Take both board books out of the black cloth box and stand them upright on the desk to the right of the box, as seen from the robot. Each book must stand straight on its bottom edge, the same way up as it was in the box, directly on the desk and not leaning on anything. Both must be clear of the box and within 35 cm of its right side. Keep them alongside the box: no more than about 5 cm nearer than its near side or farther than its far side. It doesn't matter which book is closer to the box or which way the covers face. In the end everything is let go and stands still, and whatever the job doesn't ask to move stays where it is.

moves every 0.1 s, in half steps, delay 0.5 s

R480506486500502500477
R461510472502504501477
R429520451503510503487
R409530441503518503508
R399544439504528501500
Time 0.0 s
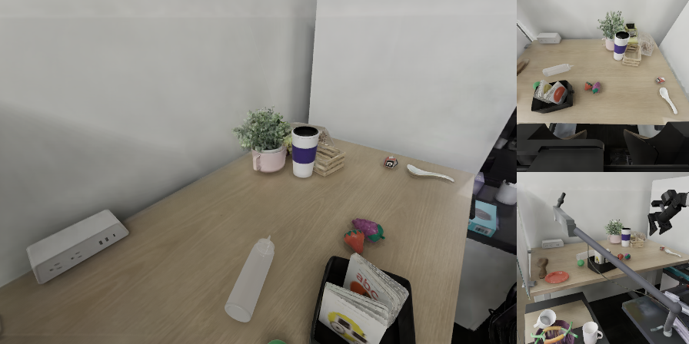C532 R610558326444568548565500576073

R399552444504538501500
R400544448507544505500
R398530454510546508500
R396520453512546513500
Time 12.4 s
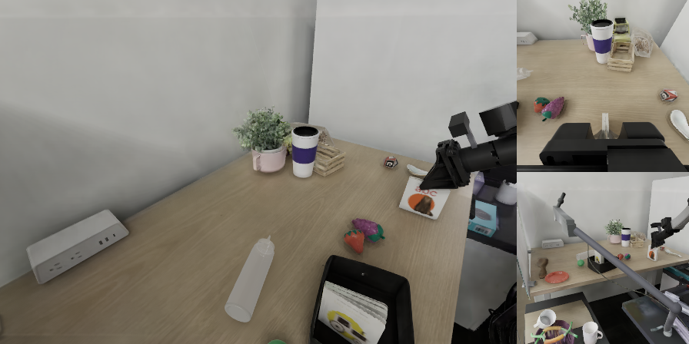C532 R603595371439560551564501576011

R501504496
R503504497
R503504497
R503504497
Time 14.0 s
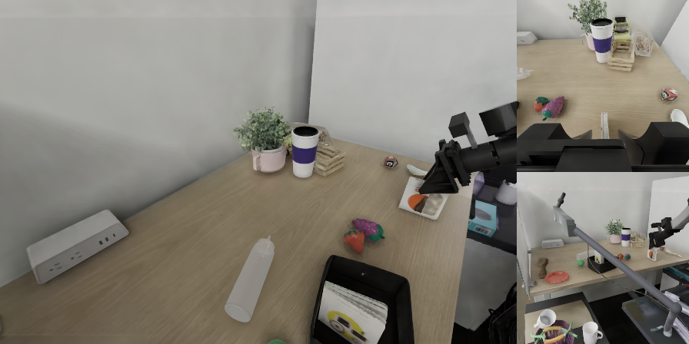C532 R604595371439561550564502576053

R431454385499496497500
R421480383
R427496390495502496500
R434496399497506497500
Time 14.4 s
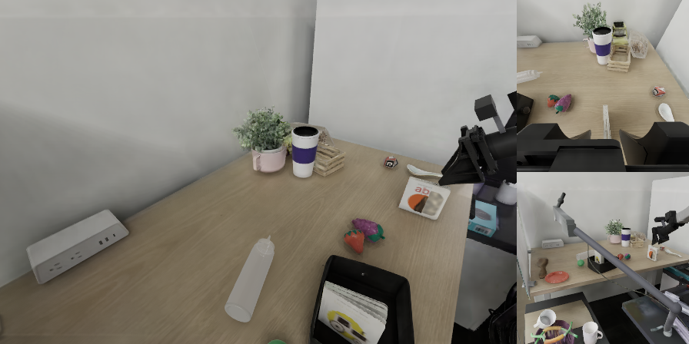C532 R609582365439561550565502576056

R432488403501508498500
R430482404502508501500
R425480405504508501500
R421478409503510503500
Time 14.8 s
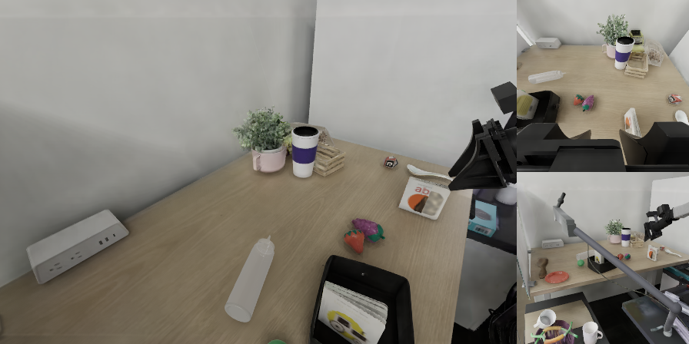C532 R596575346436562545558501581056

R415478414503510503500
R414478413503510503500
R414480411503510503500
R415480409502510505500
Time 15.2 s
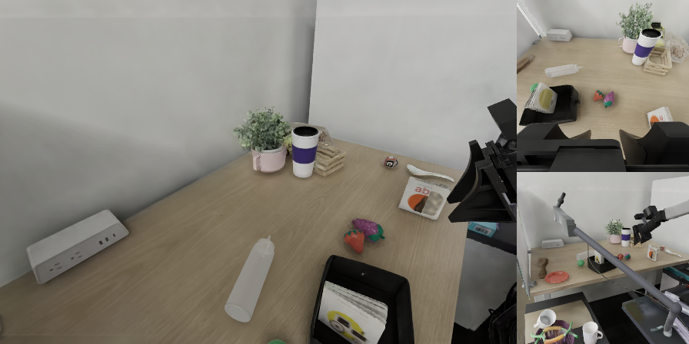C532 R584577328437565541555500584056

R415480409500508504500
R416480412500508504500
R418480412500508504500
R436482428502510505500
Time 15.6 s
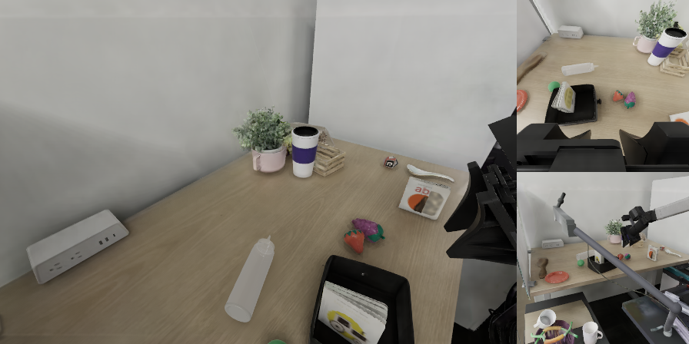C532 R570578311437566540553499585056

R451484443502510505500
R474484473503510503500
R486482492502508505500
R492480503502508505500
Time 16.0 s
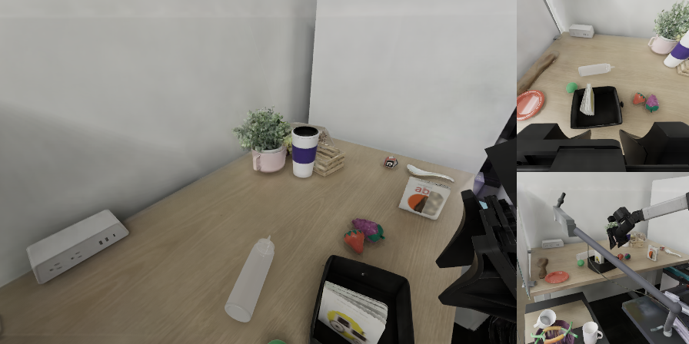C532 R556578294437567539552499586056

R492478503502506507500
R490478503502506507500
R489478500502504507500
R489480500502504507500
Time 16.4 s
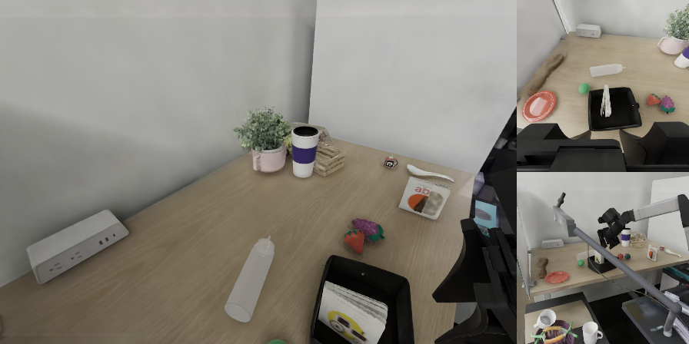C532 R549578284437567539552498585056

R492486499
R496494499
hold
R496498499
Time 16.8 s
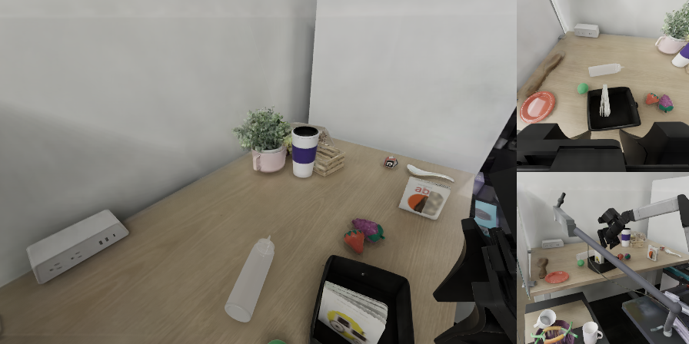C532 R549578285438567541554498584056

hold
hold
hold
R481504510
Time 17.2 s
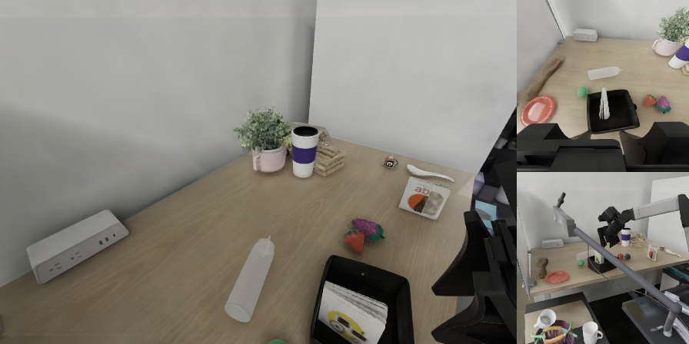C532 R549576286438566543555498583056

R466508521
R441518535498498499500
R429528550497496497500
R426540559498496495500
R428552558497494492500
R447570542497492490500
R461580528497492490500
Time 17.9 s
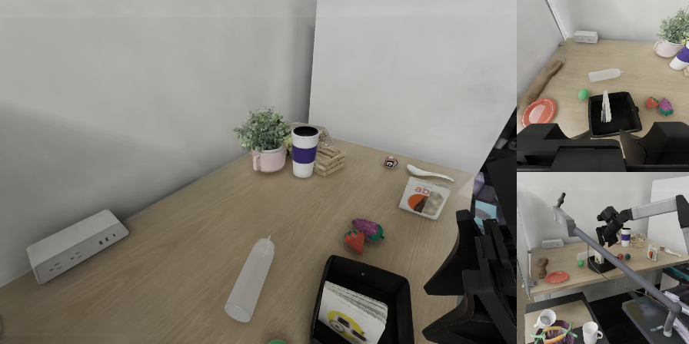C532 R545576286437565543556499583056

R482576512499492491500
R484558507500492496500
R488528504500494500500
R492512505
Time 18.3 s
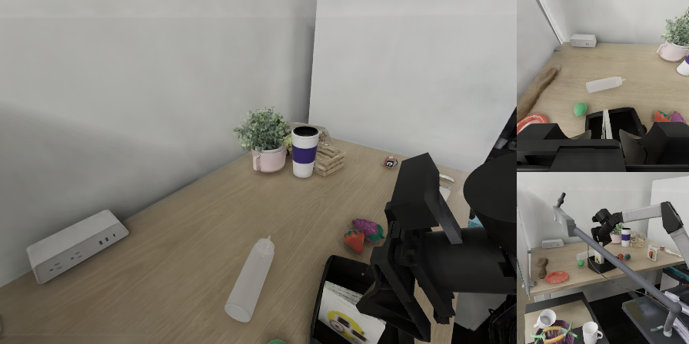C532 R531581296437564543557501582056

R496510505
R499512504
R500514504
R500514504
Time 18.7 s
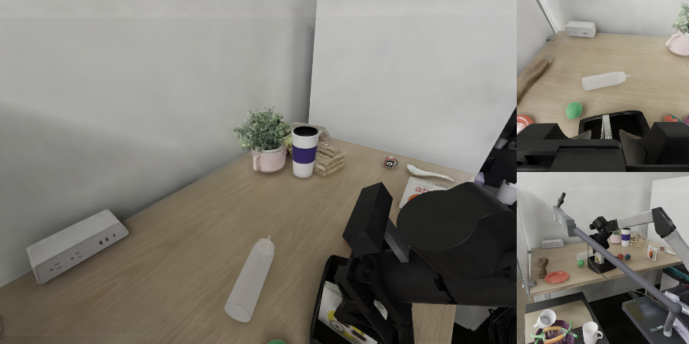C532 R528592298439567542556499583056

R503512503
R503512503
R504508501
R503508499
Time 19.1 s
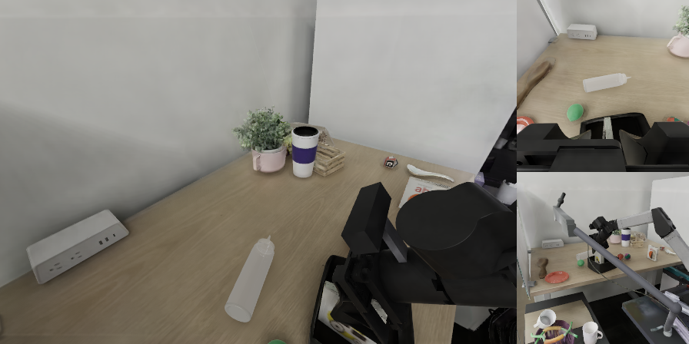C532 R527591298438566542555499583056

R503508497
R505508498
R504506500
R503504499
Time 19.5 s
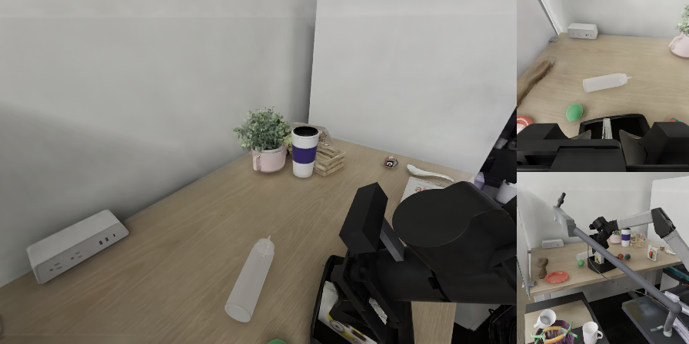C532 R526592299437566541554499584056

hold
hold
hold
R500498500500500500460
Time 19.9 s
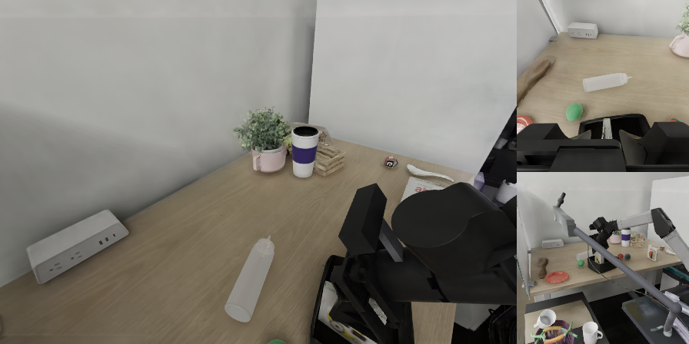C532 R527593299438567541554499584056

R500498500500500500460
R500498500500500500460
R500498500500500500479
R500498500500500500489
R500498500500500500489
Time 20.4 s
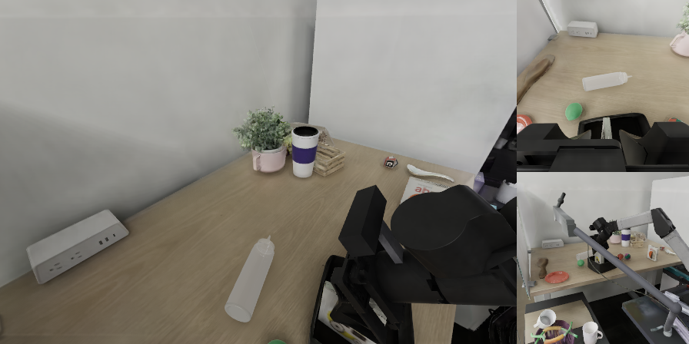C532 R527593299438567541554499584049

R500498500500500500489
R503478499501500503490
R507460498502500507490
R512422496502500511490
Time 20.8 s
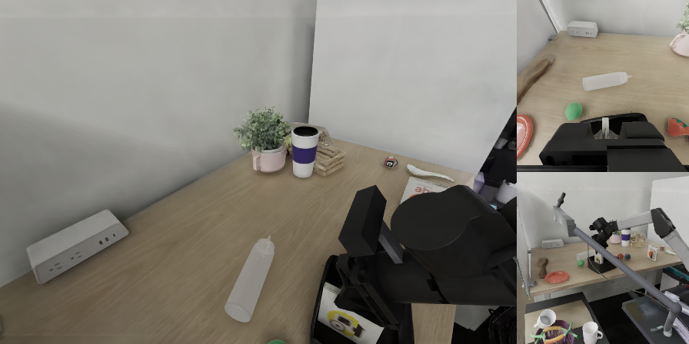C532 R527593299438567541554499584011

R517386496502500516490
R525348497504500523490
R529316498506500530490
R551332518506500528490
R572366536506500524490
R576418547505502515490
R564452551505502510490
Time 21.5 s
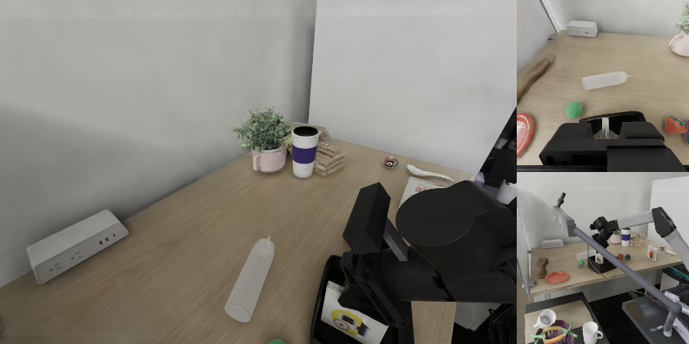C532 R528590299438567541554499584011

R531464531505500510490
R510464508504496512490
R495452496503496514490
R493446495502496516490
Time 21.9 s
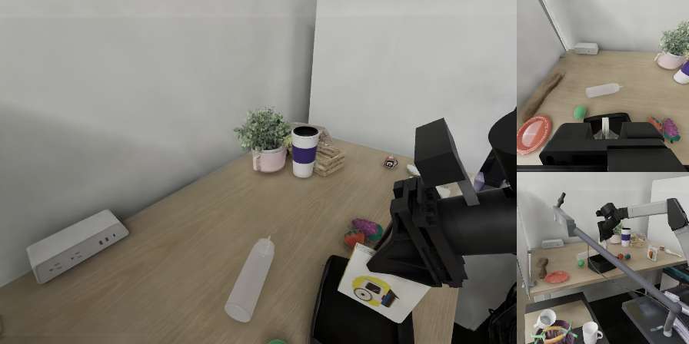C532 R536571301432560542554503584011

R495446496502496516490
R495446496502496516490
R495450496503498514490
R497462497502500511490
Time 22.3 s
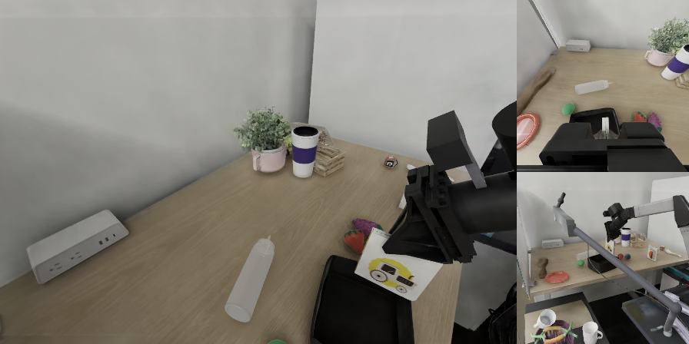C532 R543572307435562543556501583011

R498484499
hold
R502514501
R503514499
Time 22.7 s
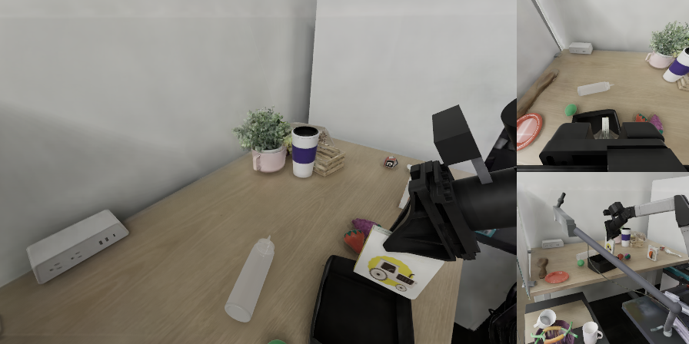C532 R543569306432560542554502584011

R502514501
R504514501
R504514501
R502512501
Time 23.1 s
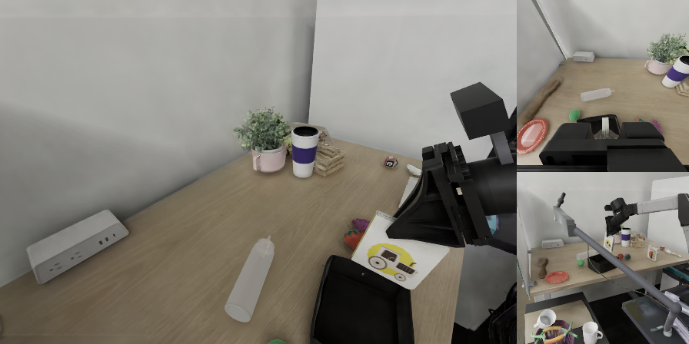C532 R542564306429555543554504584011

R502508501
R500506500
R500506500
R501506503
R501506503
R499504502
R498504499
R498504499
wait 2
R513498516
R530496533502500501490
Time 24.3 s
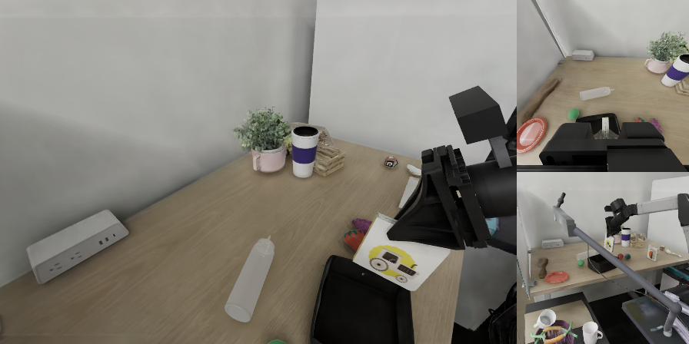C532 R543565306429556543554504584011

R560496555503502499490
R585486580
R596462595505504508490
R595442599508502514490
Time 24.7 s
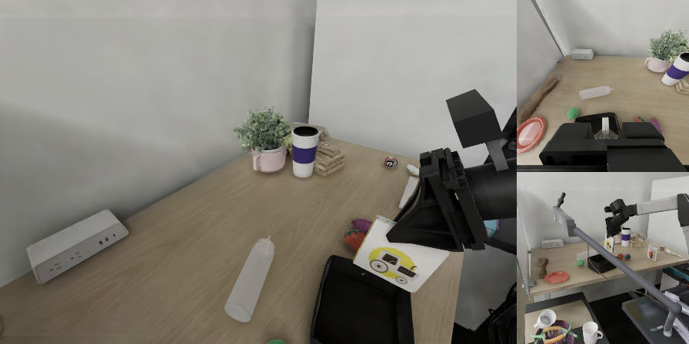C532 R543566307430557543554503584011

R589440592509500514490
R586450587510498513490
R587464585509496510490
R590472584510496508490
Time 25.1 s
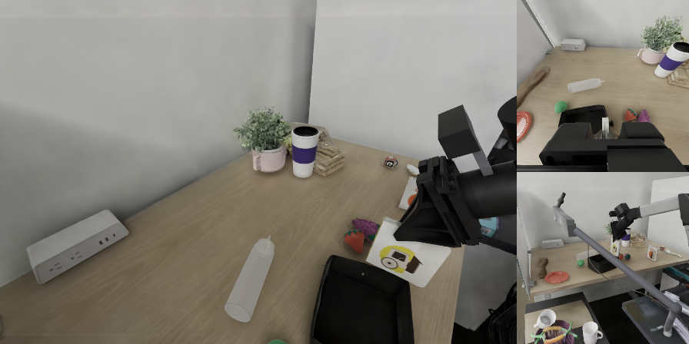C532 R553573315436563545558501582011

R589480586509496505490
R585486584509496505490
R570516574506494502490
R556546565503492499490
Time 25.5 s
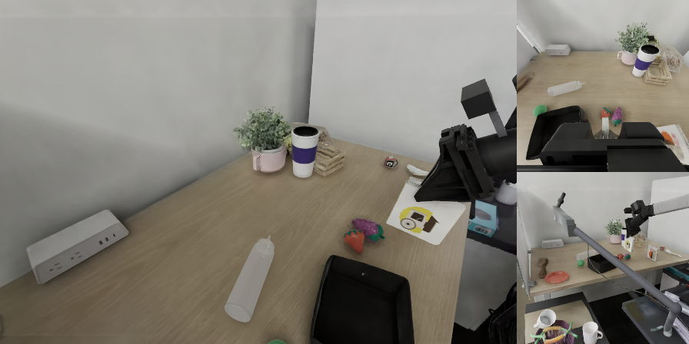C532 R570569332438560550563501577011

R527576541497490497490
R501602524494490493490
R487600510494490493490
R485584505495490496490
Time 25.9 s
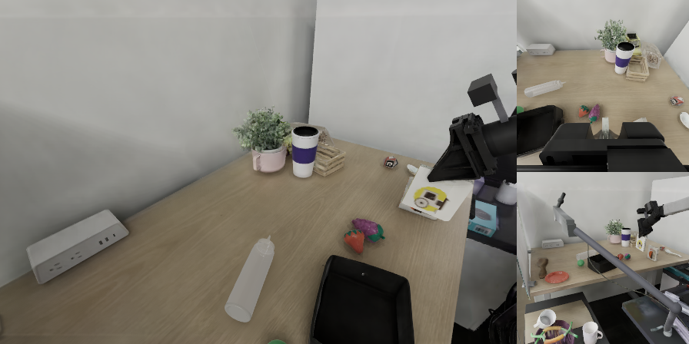C532 R586571349442561554568500574011

R486546503499492502490
R483518506506492507490
R485506505508492507490
R488508504506494507490
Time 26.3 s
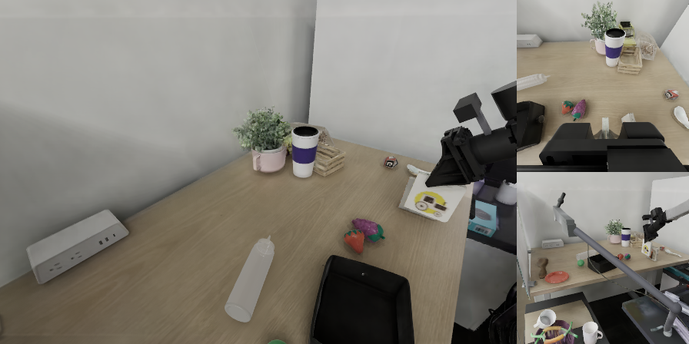C532 R593584356445566552568499573011

R491508501504494506490
R492506499503494503490
R493502497503494503490
R494500498503494503490
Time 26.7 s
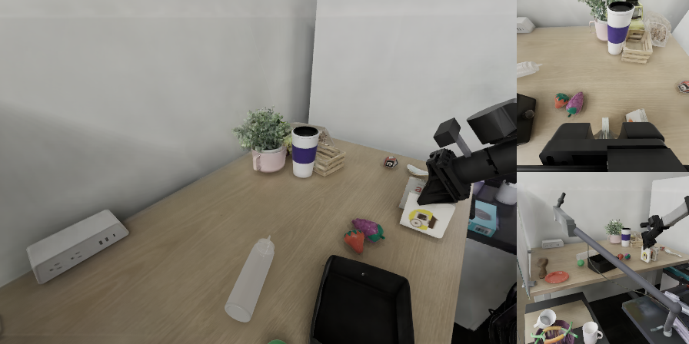C532 R592594356447570548567500574011

R494498500503494503490
R494500498503494503490
R494500498501494503490
hold
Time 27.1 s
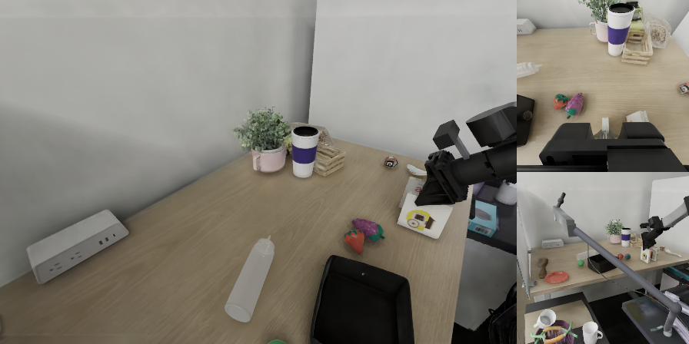C532 R592595357446569549567500574011

hold
hold
hold
hold
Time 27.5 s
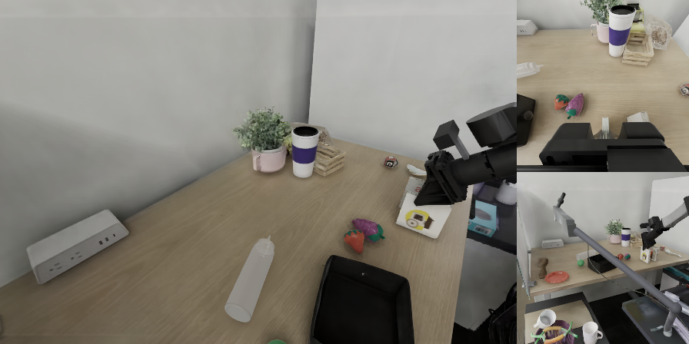C532 R591595357445568549566500575011

hold
R502500501500502500539
R500500500500500500539
R509480493500500500535
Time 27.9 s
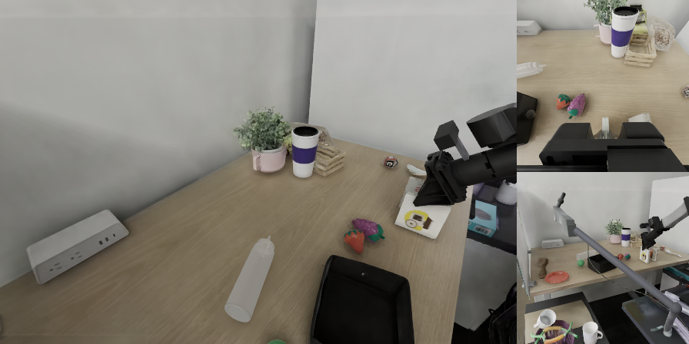C532 R590595356443567548564500576011

R521460485500502500514
R541426466
R559394452
R575388439
R588404429
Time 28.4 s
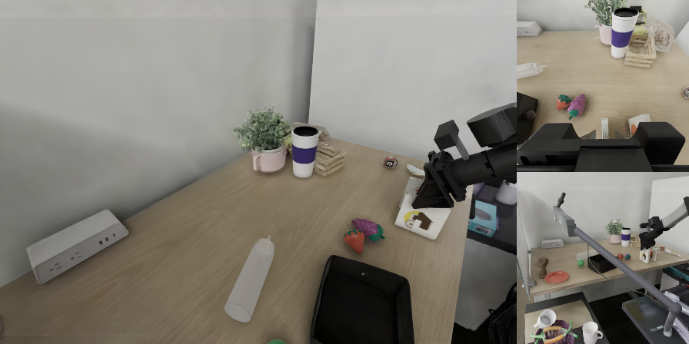C532 R590595356443567548564500577044

R583446429492498493500
R575478435487498489500
R550502455487498489500
R534514468489498489500
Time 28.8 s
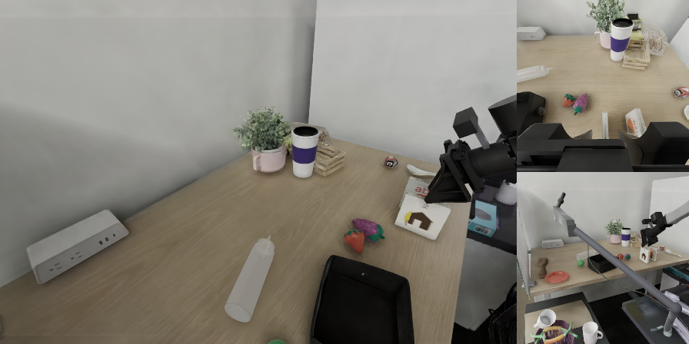C532 R594584353442565549565500576050

R522514476490500492500
R517510483494500493500
R514504486495500496500
R513502488
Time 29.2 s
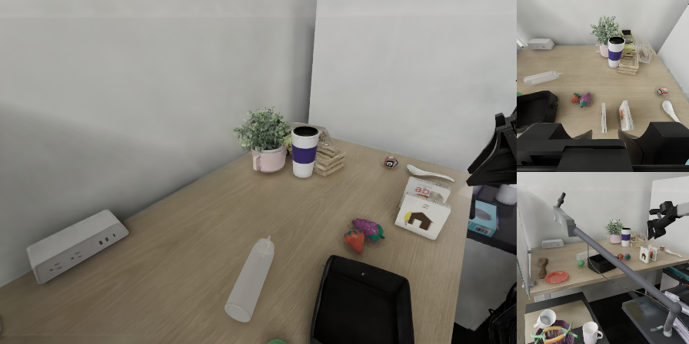C532 R604570346441562551565499576050

R511502489
R507498492
R504498495
hold
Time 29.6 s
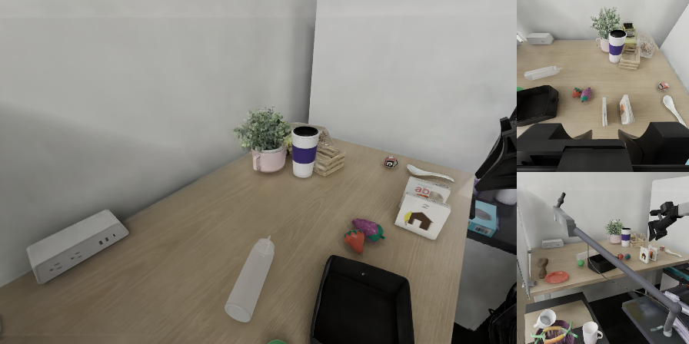C532 R606572344442565549564500577050

hold
hold
hold
hold
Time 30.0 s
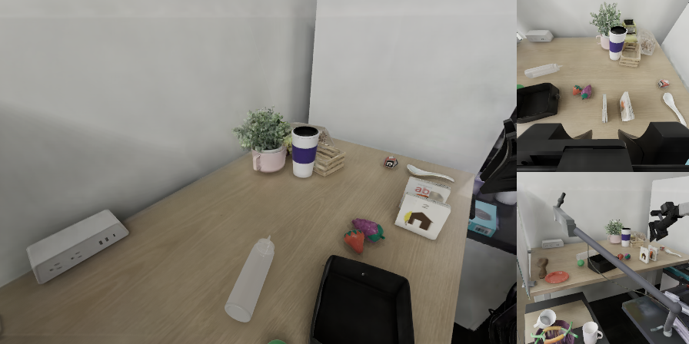C532 R607572342443567548564500576050

hold
hold
hold
hold
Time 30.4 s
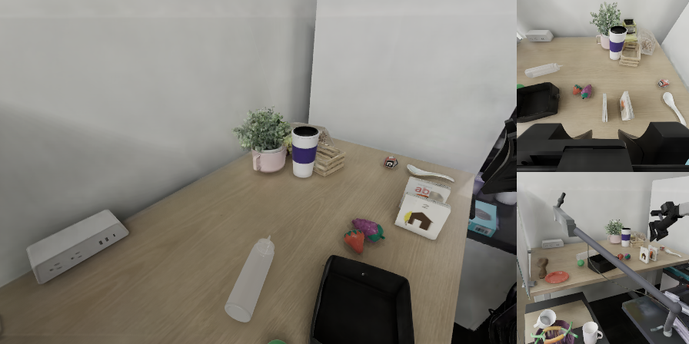C532 R608572342443567548564500577050

hold
hold
hold
hold
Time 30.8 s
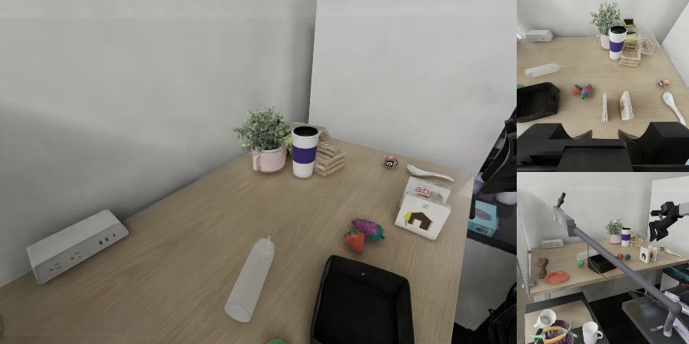C532 R608572342443567548564500577050

hold
hold
hold
hold
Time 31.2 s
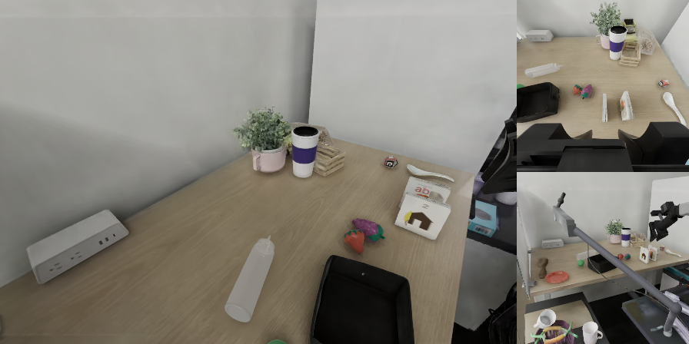C532 R608572342443567548564500577050

done
